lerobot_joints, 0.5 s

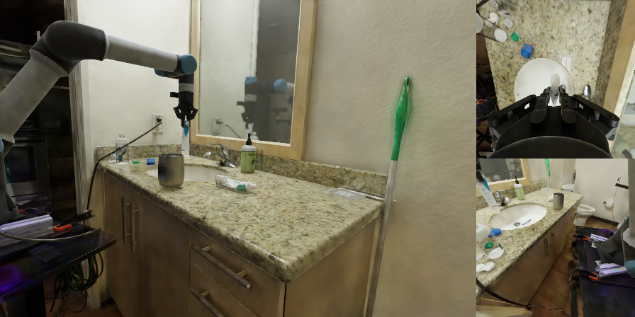R joints -201 -57 57 -89 -90 -89, 724 -128 211, -1 0 -100, 93 -37 -1, 18. Camera -273 -846 222, 91 39 -15, 40 -92 4
{"j1.pos": -200.5, "j2.pos": -56.7, "j3.pos": 56.6, "j4.pos": -89.5, "j5.pos": -90.0, "j6.pos": -88.9, "grip.pos": 21}

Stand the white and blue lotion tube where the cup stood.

{"j1.pos": -191.5, "j2.pos": -52.1, "j3.pos": 52.2, "j4.pos": -90.0, "j5.pos": -89.7, "j6.pos": -78.4, "grip.pos": 0}
